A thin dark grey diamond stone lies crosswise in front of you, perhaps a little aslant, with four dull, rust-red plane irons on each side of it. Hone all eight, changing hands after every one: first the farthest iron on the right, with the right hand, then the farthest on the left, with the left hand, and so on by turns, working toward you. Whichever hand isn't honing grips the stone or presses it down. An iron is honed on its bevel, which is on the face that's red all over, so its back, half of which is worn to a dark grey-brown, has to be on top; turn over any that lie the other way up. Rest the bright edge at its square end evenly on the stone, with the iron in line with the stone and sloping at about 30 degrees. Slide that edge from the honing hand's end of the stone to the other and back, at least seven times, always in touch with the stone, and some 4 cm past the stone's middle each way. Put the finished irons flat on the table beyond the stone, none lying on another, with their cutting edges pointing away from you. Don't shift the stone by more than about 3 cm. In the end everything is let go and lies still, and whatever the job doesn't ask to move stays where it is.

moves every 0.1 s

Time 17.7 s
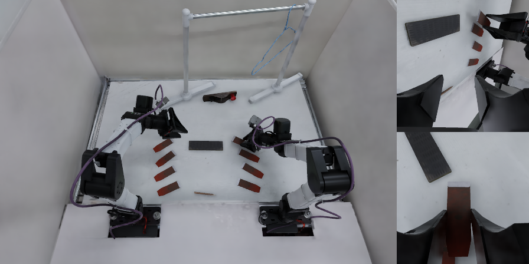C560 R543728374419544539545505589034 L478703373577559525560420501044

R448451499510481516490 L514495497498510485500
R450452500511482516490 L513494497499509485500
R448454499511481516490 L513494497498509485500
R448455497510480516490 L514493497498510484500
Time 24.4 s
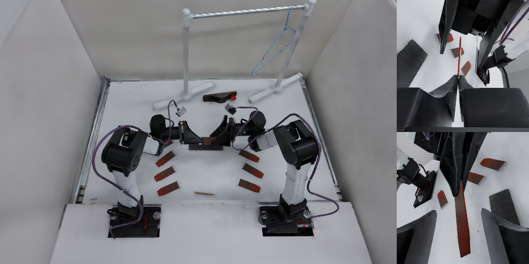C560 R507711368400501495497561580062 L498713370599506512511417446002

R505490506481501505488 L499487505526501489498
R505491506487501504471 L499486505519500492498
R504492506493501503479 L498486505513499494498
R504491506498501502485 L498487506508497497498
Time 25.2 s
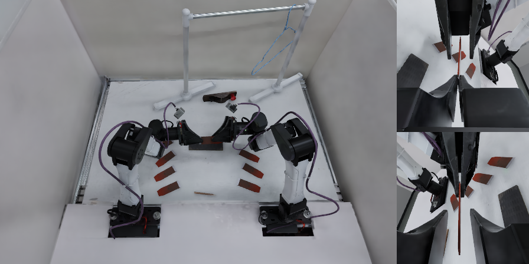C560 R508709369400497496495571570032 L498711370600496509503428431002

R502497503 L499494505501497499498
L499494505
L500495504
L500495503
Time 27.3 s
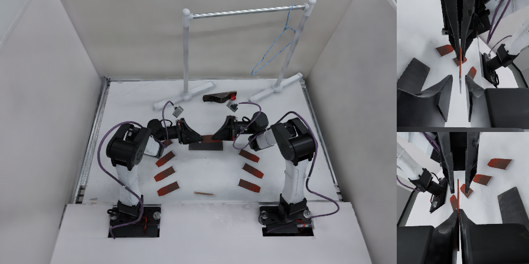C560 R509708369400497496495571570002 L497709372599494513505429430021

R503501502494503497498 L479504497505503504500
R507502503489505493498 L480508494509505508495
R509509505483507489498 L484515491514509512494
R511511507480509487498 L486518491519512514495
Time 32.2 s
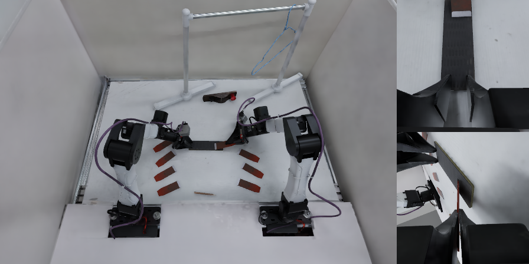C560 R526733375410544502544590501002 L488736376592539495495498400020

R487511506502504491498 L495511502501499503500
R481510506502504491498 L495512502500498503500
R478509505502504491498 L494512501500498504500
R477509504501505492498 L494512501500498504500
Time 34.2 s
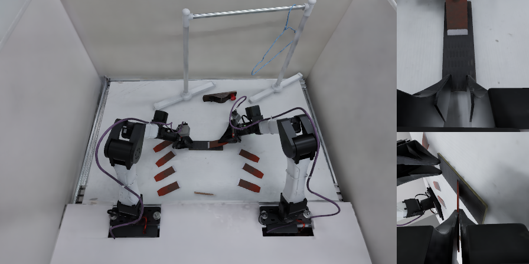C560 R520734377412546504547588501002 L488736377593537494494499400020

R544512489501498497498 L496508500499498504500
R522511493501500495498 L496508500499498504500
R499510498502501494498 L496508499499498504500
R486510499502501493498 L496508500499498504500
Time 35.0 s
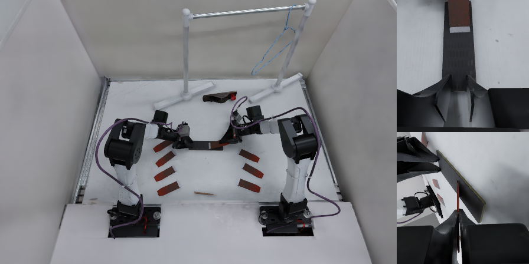C560 R518734377412547504547588501002 L488736377593537494494499400020

R478509502501506492498 L496508499499498504500
R479509502500507492498 L496508500499498504500
R479509501500507492498 L496508500499498504500
R479509501500508492498 L496508500499498504500
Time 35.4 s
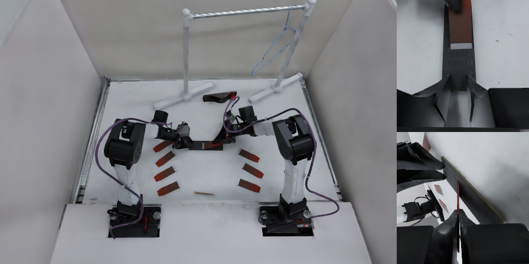C560 R510733376413549505549587500002 L488736377593537494494499400020

R479509501500508492498 L496508499499498504500
R480509501500509493498 L496508500499498504500
R481509502500510493498 L496508500499498504500
R504511500499506494498 L496508500499498504500
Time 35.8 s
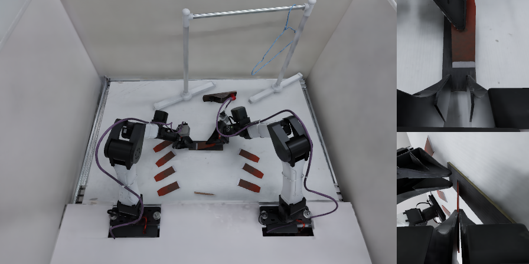C560 R503733375414550507550586499002 L488736377593537494494499400020

R526514498499501494498 L496508500499498504500
R537515497499499495498 L496508500499498504500
R548514495499497496498 L496508499499498504500
R554514495500497497498 L496508500499498504500
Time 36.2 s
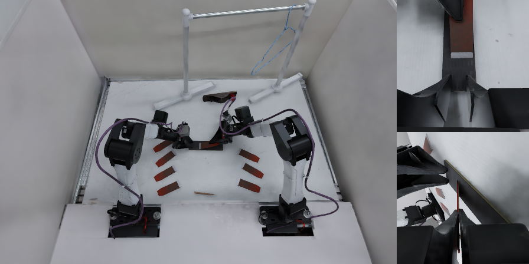C560 R509733376413549505549587500002 L488736377593537494494499400020

R554513494500496498498 L496508500499498504500
R556513492501497498498 L496508500499498504500
R555512490501497498498 L496508499499498504500
R544511489501498497498 L496508500499498504500
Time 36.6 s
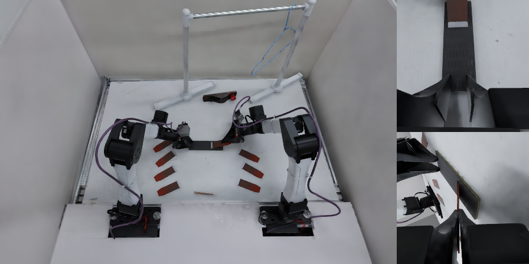C560 R523734377411546505546589501002 L488736377593537494494499400020

R521511493501499495498 L496508500499498504500
R499510497501501494498 L496508500499498504500
R486510499501501493498 L496508499499498504500
R479510499501502493498 L496508500499498504500
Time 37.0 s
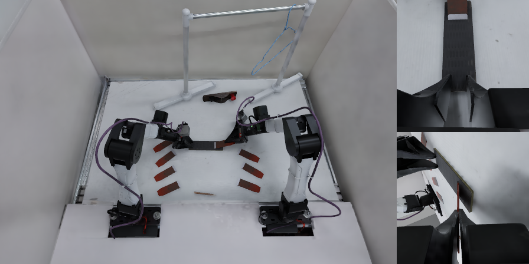C560 R526734377411546505546589501002 L488736377593537494494499400020

R476509499501502492498 L496508499499498504500
R477509501501504492498 L496508500499498504500
R478509502501505492498 L496508500499498504500
R478509502501506493498 L496508500499498504500
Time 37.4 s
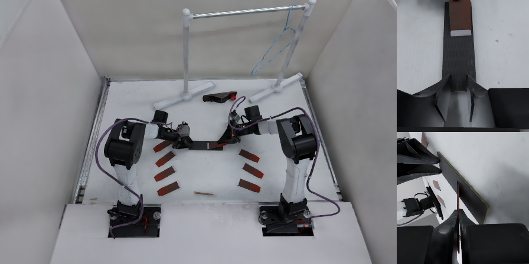C560 R516734377412547504548588501002 L488736377593537494494499400020

R478509502501506493498 L496508500499498504500
R478509501500507493498 L496508500499498504500
R479509501500508493498 L496508499499498504500
R479509501500508493498 L496508499499498504500
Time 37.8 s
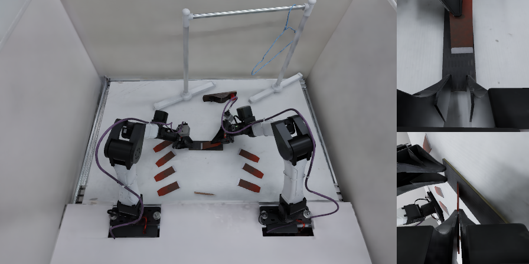C560 R508733376413549506549587500002 L488736377593537494494499400020

R480509500499509493498 L496508500499498504500
R481509500499509493498 L496508500499498504500
R503511498499505494498 L496508500499498504500
R525513496498500495498 L496508499499498504500
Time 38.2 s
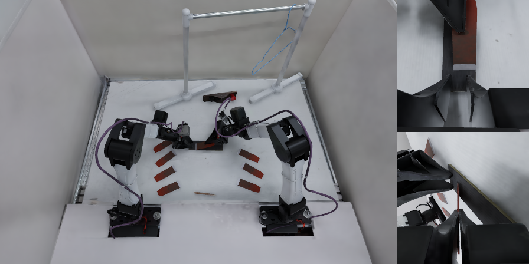C560 R502733376414551507551586499002 L488736377593537494494499400020

R537515496498498495498 L496508500499498504500
R548514494498497497498 L496508500499498504500
R552514495500497497498 L496508499499498504500
R551513494500497498498 L496508500499498504500
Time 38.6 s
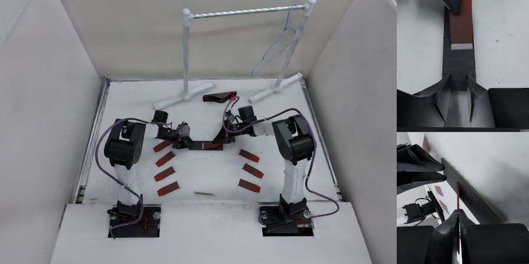C560 R513733377413549505549587500002 L488736377593537494494499400020

R540513492500497497498 L496508499499498504500
R534512489500497497498 L496508500499498504500
R528512489500498496498 L496508499499498504500
R528511490500498496498 L496508500499498504500
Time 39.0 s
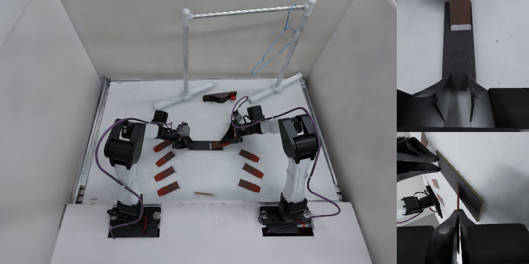C560 R521734377412547504547588502002 L488736377593537494494499400020

R527511491500499496498 L496508500499498504500
R524511492500500496498 L496508500499498504500
R520511493500500496498 L496508500499498504500
R515508495500500497498 L496508500499498504500
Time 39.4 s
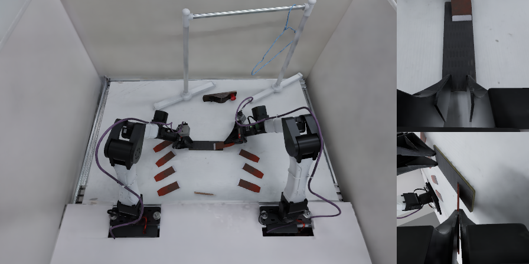C560 R525734376411545503546589502002 L488736377593537494494499400020

R512505497499501498498 L496508500499498504500
R509502498498501499498 L496508500499498504500
R508501500498501500498 L496508500499498504500
R507501500 L496508500499498504500
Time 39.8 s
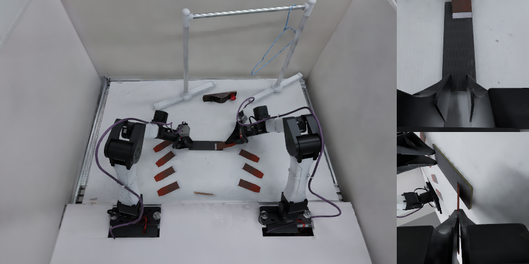C560 R526734376411545503545589501002 L488736377593537494494499400020

R506501500 L496508500499498504500
R505501498 L496508500499498504500
R505501498 L496508500499498504500
R504501498 L496508500499498504500
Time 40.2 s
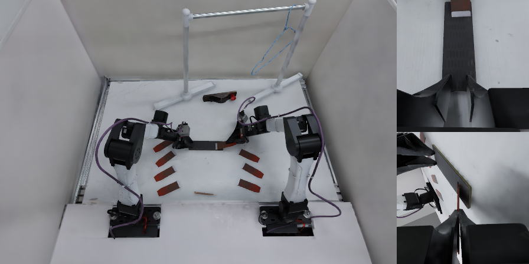C560 R527734376411546503546589500002 L488736377593537494494499400020

R503501498 L496508500499498504500
R501501498 L496508500499498504500
L496508500499498504500
L496508500499498504500
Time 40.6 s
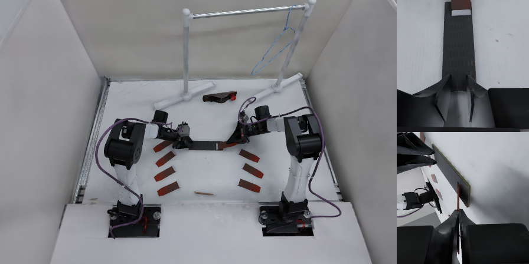C560 R528734376411545503545589500002 L488736377593537494494499400020

L496508500499498504500
L496508500499498504500
L496508500499498504500
L496508500499498504500
R501501502500501499498 L496508500499498504500
R502501506 L496508500499498504500
R496502509501503497498 L496508500499498504500
R489503511501503496498 L496508500499498504500
R482502511501503496498 L496508500499498503500
R478502512502503495498 L496508500499498504500
R474502511503503495498 L496508500499498504500
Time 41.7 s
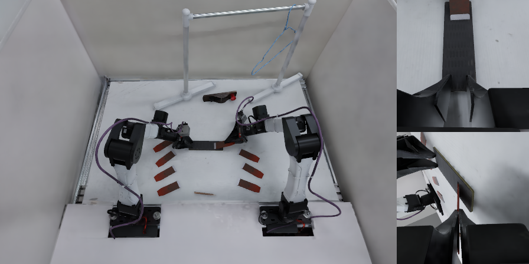C560 R524734377411546503546589499002 L488736377593537494494499400020

R473502511503504495498 L496508499499498504500
R474501512503505496498 L496508499499498504500
R475501512502506496498 L496508499499498504500
R475501511502506496498 L496508499499498504500
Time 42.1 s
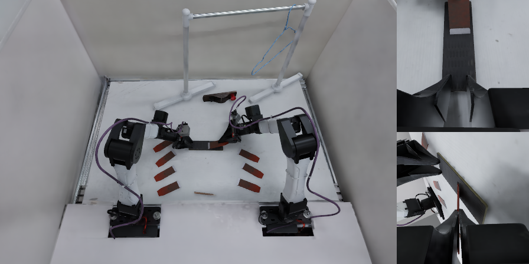C560 R517733377412548504548588499002 L488736377593537494494499400020

R475501510502506496498 L496508499499498504500
R474501510502506496498 L496508499499498504500
R474500510502507496498 L496508499499498504500
R473500510502508496498 L496508500499498504500
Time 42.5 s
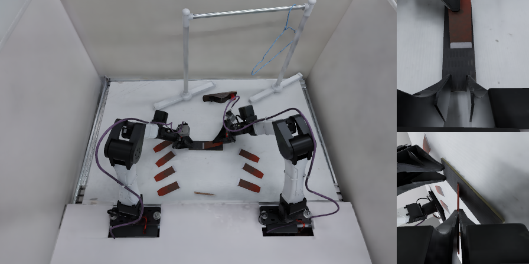C560 R510733377413549505549587498002 L488736377593537494494499400020

R473500510503508496498 L496508500499498504500
R474500510503508497498 L496508499499498504500
R475500510503509497498 L496508499499498504500
R497502508502505498498 L496508499499498504500
